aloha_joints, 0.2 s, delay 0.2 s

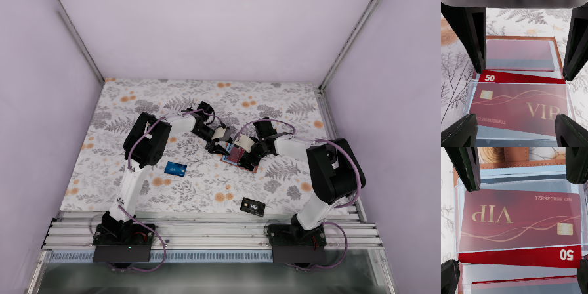R joints 21 100 51 -19 -19 -42, 314 -128 27, 21 42 -88, 91 -42 2, 87. L joints -31 138 96 -30 61 69, 347 -67 38, -31 -83 -46, -94 34 2, 59. Camera -110 4 850, 49 -4 -87, 0 -100 4
[-0.534, 2.412, 1.679, -0.527, 1.062, 1.204, 0.63, 0.372, 1.744, 0.884, -0.335, -0.331, -0.728, 0.93]

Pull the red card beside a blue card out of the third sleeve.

[-0.537, 2.422, 1.691, -0.543, 1.047, 1.215, 0.62, 0.385, 1.746, 0.908, -0.383, -0.293, -0.729, 0.91]
